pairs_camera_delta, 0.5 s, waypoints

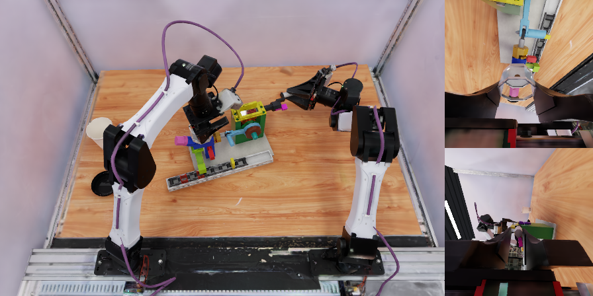R 225 -183 1038, -90 -38 23, 3 46 89, 25. L -68 -52 958, 20 44 88, 41 78 -48, 66. Camera 955, -4 -51 -86

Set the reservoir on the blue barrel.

R: position x=+0 y=+0 z=+1 rotation rx=+0.2 ry=+0.0 rz=+0.0 grip=-1 | L: position x=+3 y=+1 z=+3 rotation rx=-0.1 ry=+11.9 rz=+20.3 grip=-41
